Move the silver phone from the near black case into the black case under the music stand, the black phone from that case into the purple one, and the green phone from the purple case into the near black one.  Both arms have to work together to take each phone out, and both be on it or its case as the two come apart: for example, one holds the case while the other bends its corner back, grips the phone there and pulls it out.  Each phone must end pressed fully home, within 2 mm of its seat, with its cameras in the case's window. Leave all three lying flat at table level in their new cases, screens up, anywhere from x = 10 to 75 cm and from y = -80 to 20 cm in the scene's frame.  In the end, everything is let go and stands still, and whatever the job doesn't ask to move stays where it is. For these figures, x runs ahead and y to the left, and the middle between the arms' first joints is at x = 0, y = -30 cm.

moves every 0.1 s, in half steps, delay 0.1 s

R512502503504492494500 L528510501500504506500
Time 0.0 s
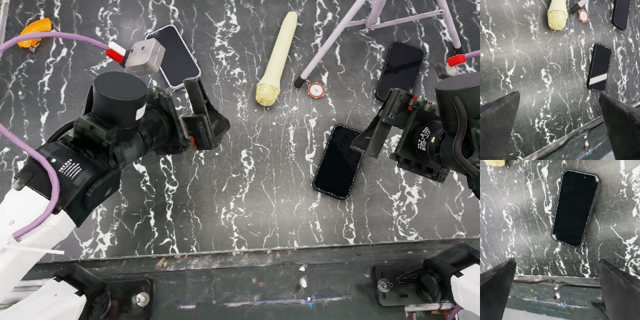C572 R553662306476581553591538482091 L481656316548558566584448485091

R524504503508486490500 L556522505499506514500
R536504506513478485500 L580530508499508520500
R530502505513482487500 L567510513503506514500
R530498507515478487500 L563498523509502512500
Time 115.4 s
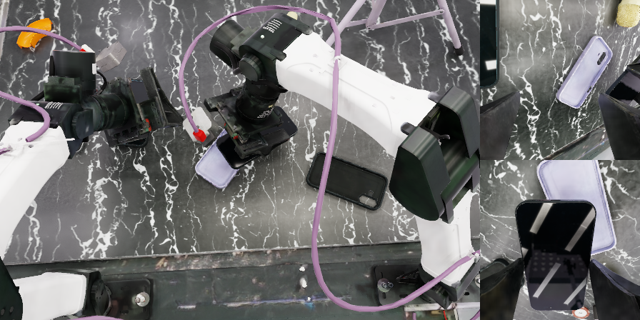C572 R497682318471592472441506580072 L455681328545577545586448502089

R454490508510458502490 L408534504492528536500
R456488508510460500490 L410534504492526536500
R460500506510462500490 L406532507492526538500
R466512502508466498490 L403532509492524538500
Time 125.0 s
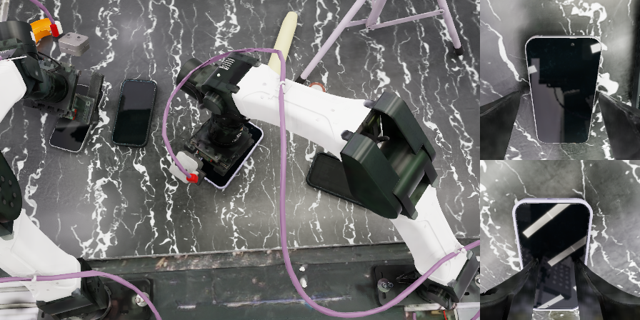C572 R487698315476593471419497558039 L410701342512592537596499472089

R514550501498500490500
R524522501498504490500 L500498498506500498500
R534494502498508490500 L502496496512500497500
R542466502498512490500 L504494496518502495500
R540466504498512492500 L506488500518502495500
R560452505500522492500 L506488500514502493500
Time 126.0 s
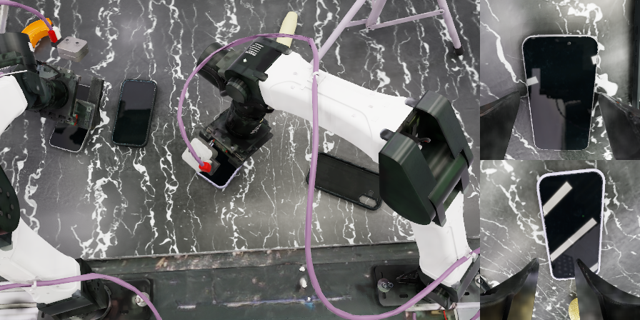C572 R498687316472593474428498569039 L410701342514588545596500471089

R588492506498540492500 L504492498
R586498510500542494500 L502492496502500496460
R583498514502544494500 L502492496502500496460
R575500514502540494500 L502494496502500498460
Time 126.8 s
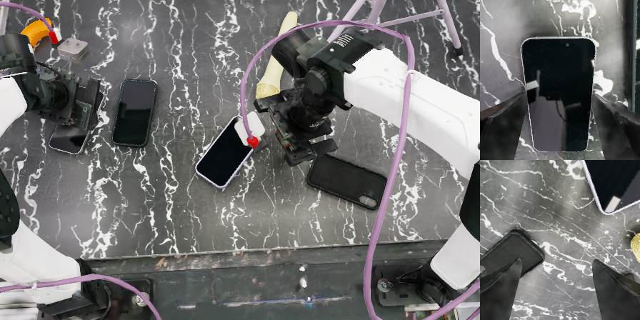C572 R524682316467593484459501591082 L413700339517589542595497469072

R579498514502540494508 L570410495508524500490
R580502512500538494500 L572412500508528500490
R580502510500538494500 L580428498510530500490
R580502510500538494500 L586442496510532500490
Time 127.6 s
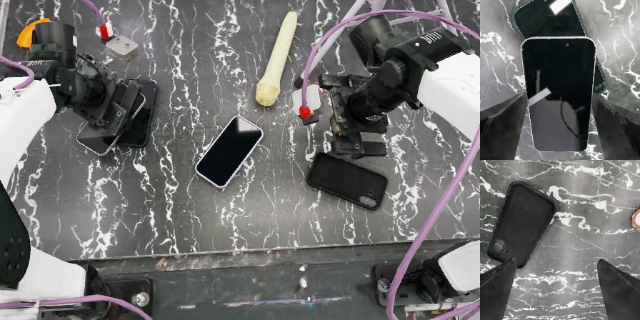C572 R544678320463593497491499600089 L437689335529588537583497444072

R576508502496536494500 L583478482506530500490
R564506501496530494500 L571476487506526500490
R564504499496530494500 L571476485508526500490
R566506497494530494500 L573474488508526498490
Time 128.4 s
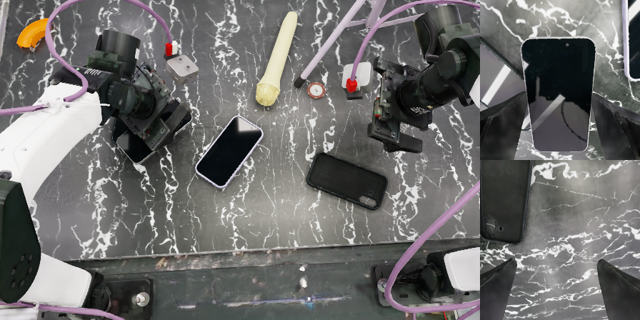C572 R562675322463593510519497598089 L459690329538589527564496423072

R578508494490536494500 L585476490508530498490
R565510491492528494500 L572476496508526498490
R563508491492528494500 L576476498508526498490
R565506491492528496500 L578476502508526498490
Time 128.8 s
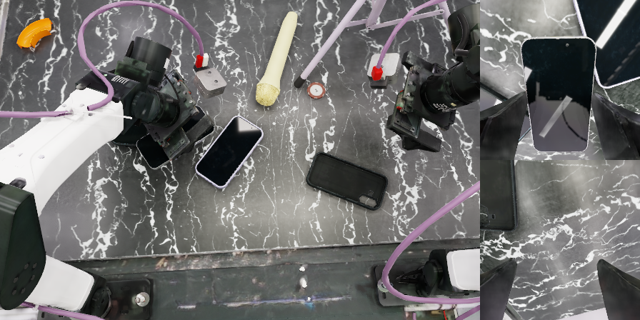C572 R571674323465593514532497595089 L470690324541589522553496415072

R576504494492534496500 L592478500506530498490
R562506493492528496500 L576480502506526498490
R558502495492528496500 L576482498504526498490
R562498499494528496500 L578482498504526498490
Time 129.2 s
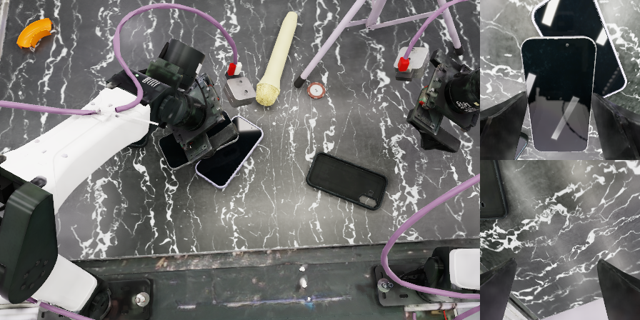C572 R581674322468593518546499589089 L482689322544588516540497408072

R576496502494536496500 L592480494506530496490
R564494505496530496500 L580480498506526496490
R540496506496518496500 L580482492504528496490
R518500505496508496500 L582480496504528496490
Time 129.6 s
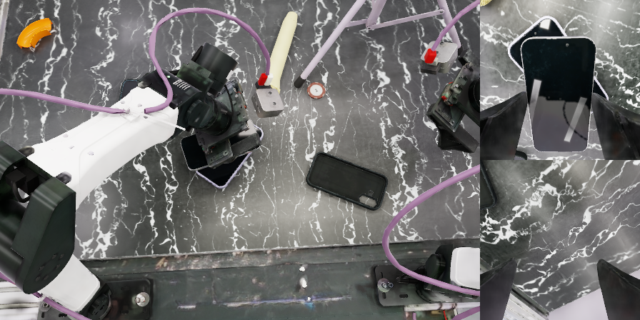C572 R589672322470593521557499582089 L493690319546588510528497404072

R512504505494506496500 L594480495504532496490
R510504506496504496500 L580482494504526496490
R512504507496504496500 L583482486504528496490
R512504507496504496500 L581482486502528496490
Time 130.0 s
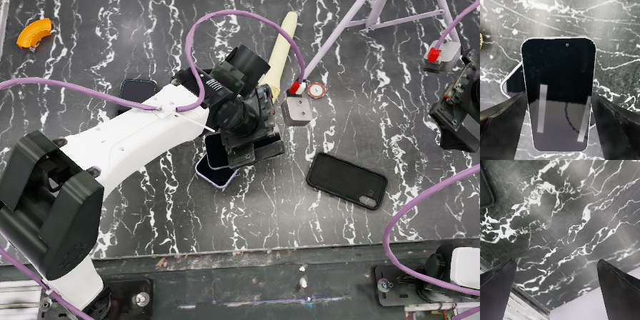C572 R589672322471593521557499582089 L505690317547588504514497401072

R510504506496504496500 L595480489504532496490
R508506502 L580482492504526496490
R504504500 L581482484502528496490
L581484482500530498490
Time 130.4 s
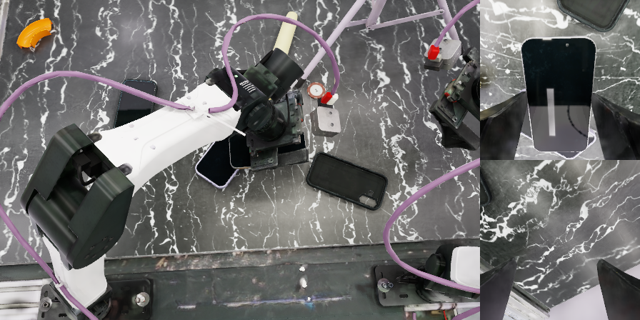C572 R590673323473594520558500581089 L515690315547588499502498400072

L595482483500534496490
L577484484502528496490
L575484476500530496490
L575484474500530498490
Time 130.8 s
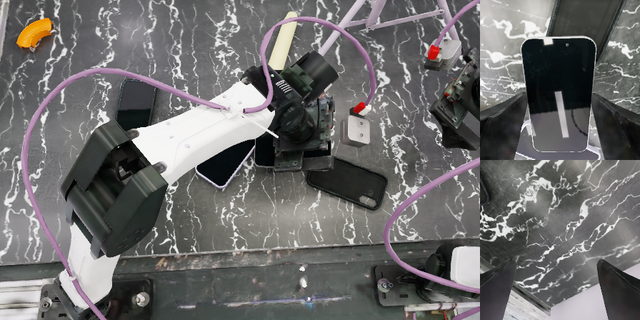C572 R590673323473594520559500581089 L527691313547588492489497401072

L593480479500534498490
L577484480500528496490
L567488471498528498490
L553488471498526500490
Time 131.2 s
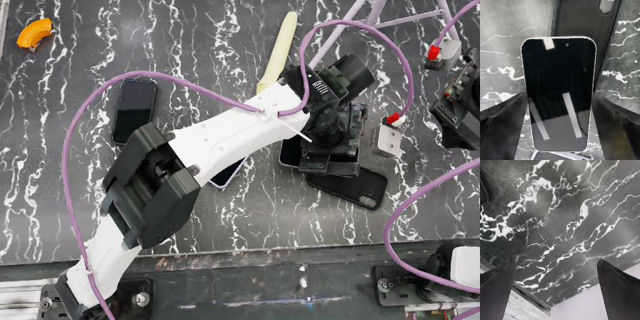C572 R590673323473594520559500581089 L539691311546588486475498403072

L559484479500524500490
L555486481500522498490
L543488476498520500490
L529488475496518500490
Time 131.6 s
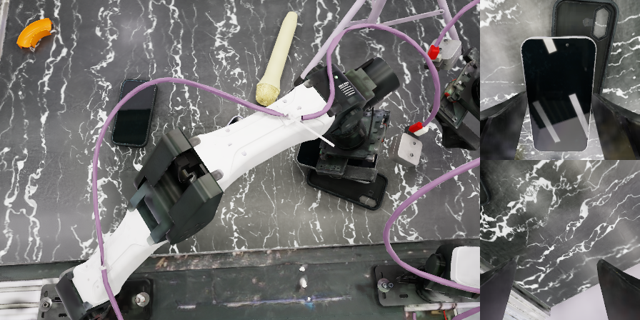C572 R590673323473594520559500581089 L549691310545588482465499406072

L517492483498512500490
L509498486498508500490
L507500486498506500490
L509506488498506498490
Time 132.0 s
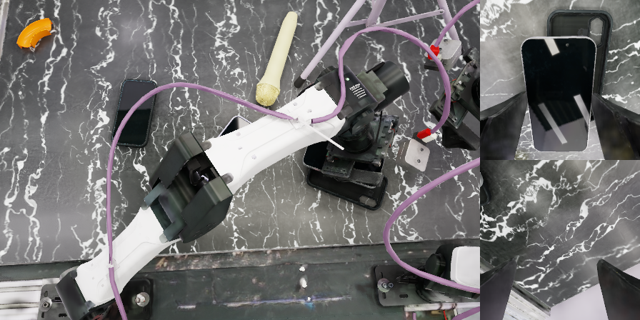C572 R590673323473594520559500581089 L549692309544588481463498407072

L511512489498506498490
L511514489498506498490
L512510491500506498490
L514504491500506496490
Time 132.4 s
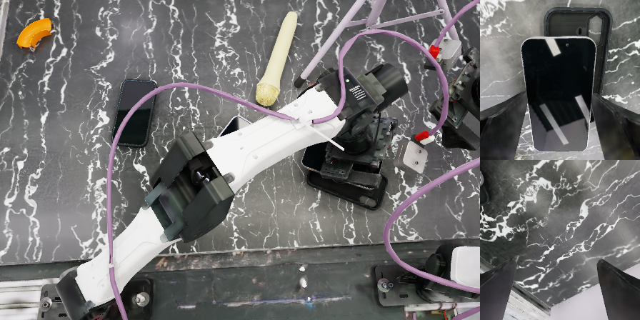C572 R590673323473594520559500581089 L549693309543588480462497407072

L514500491500506496490
L514498491500504496490
L514496491500504496490
L512496493
L512496493
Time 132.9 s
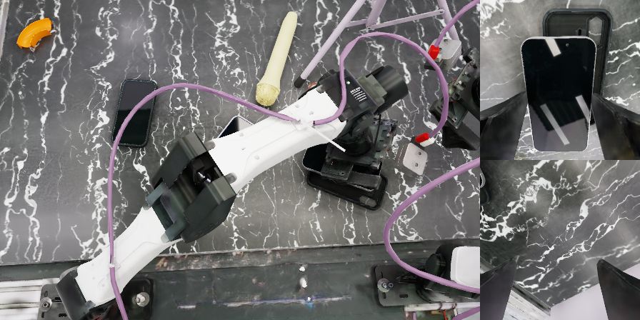C572 R590673323473594520559500581089 L550694308543588479461497408072

L510496496
L508494500
L506492504
L504490506
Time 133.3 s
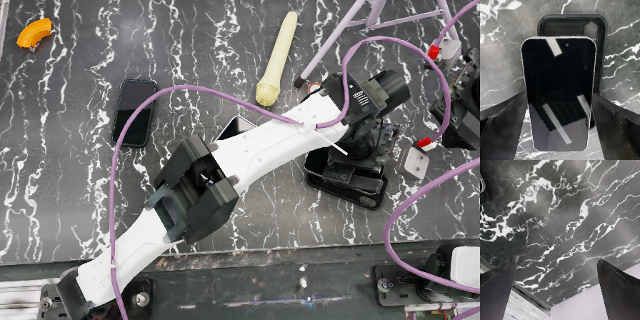C572 R590673323473594520559500581089 L550695307543588478460497408072

L504490504
L502494504
L500494502
L500496502
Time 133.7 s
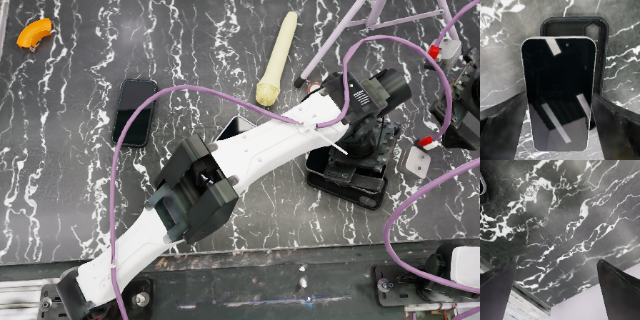C572 R590673323473594520559500581089 L551694307543587479460497408072

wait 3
L500500492500500502490
L505502482498500504490
L507504476498500508490
L507506472498500508490
L501512470497498512490
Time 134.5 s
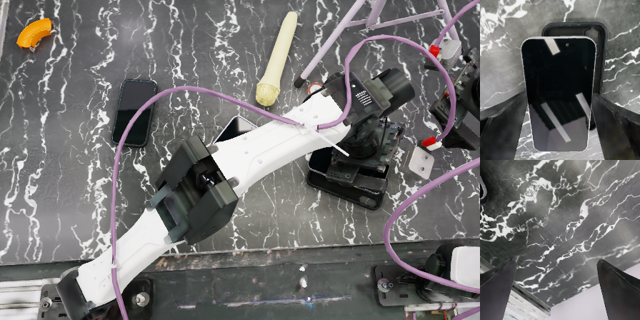C572 R590673323473594520559500581089 L554692306545587479458499409072

L491524472495496514490
L489528479495494514490
L489528489497494512490
L486530495497494512490
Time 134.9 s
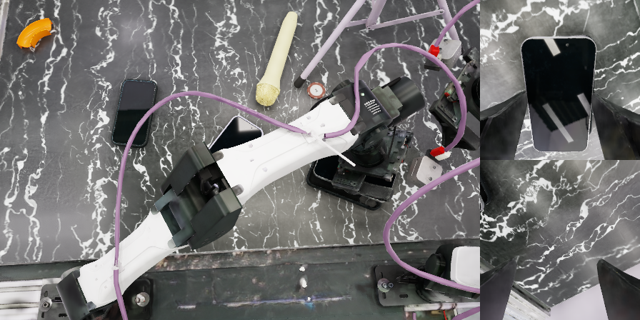C572 R590673323473594520559500581089 L555693303543587477458498409072

L484532495497494512490
L486534495497494512490
L486532497498494510490
L486530497498494510490
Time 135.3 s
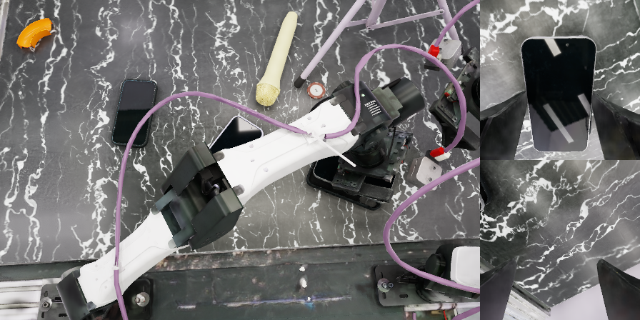C572 R590673323473594520559500581089 L554693303543587477458497409072

L486530497498494510490
L488526497500494510490
L488524497500494510490
L488522497500494508490
